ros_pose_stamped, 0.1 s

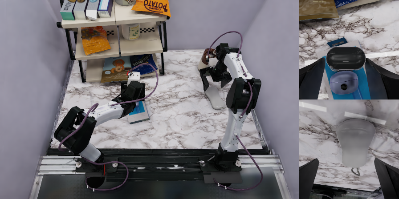R 415 -326 85, 9 6 -99, 25 -97 -4, 104. L 367 126 100, 87 -5 -50, -7 -100 -1, 69. Camera -184 54 959, 50 -1 -86, -1 -100 1
right_pose: {position: {x: 0.4151, y: -0.3257, z: 0.0850}, orientation: {x: -0.991, y: -0.126, z: -0.048, w: 0.025}}
right_gripper: {position: 0.1035}
left_pose: {position: {x: 0.3670, y: 0.1258, z: 0.0996}, orientation: {x: 0.864, y: -0.032, z: 0.502, w: 0.013}}
left_gripper: {position: 0.0690}

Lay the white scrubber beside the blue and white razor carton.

right_pose: {position: {x: 0.4012, y: -0.3456, z: 0.0717}, orientation: {x: -0.994, y: -0.113, z: 0.000, w: 0.001}}
left_pose: {position: {x: 0.3649, y: 0.1412, z: 0.1044}, orientation: {x: 0.861, y: -0.007, z: 0.508, w: 0.001}}
left_gripper: {position: 0.0282}
